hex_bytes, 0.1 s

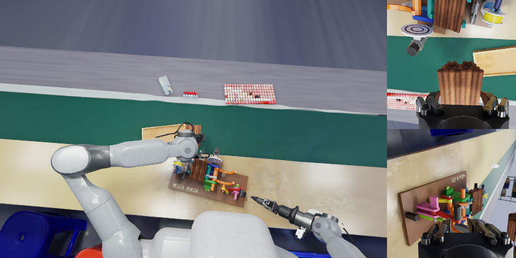R 299 1065 162, -74 49 46, -49 -86 12, 34. L 5 956 440, 12 85 52, -99 10 7, 80. Camera 1256, 1 90 45, 100 -1 0

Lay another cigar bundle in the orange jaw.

8008008008008008009CE9AC59B7D88B280385E902
